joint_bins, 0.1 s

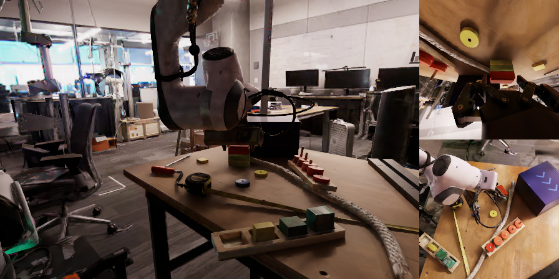R joints -3 29 17 -129 -20 195 -4, 638 230 54, 52 36 -77, -57 82 0, 79. Camera 64 -311 258, 63 75 -22, 76 -65 -3

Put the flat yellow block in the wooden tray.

120 123 136 128 125 122 129 227
